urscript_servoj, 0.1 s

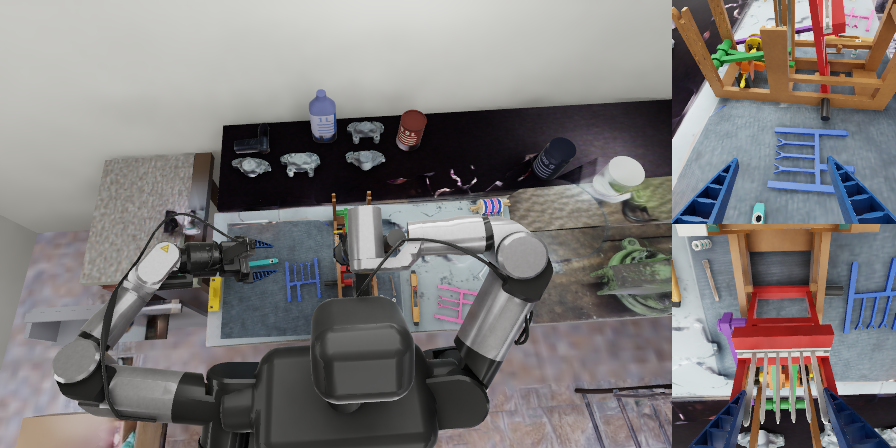R joints -123 -58 81 -118 73 -82 -1, 325 -56 207, 22 0 -98, -1 100 -1, 59. L joints -32 94 -37 -108 -27 -51 -2, 346 178 146, 15 -84 -52, -99 -16 -3, 67. Camera 21 -1 1133, 39 -1 -92, -6 -100 -2
servoj([-2.1511, -1.0167, 1.4205, -2.0620, 1.2761, -1.4390, -0.0247]) # right
rq_move(105) # right
servoj([-0.5541, 1.6420, -0.6389, -1.8825, -0.4779, -0.8960, -0.0290]) # left
rq_move(86) # left

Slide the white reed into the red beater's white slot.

rq_move(69) # right
servoj([-0.6646, 1.6236, -0.6817, -1.9689, -0.7038, -0.8592, -0.0854]) # left
rq_move(105) # left
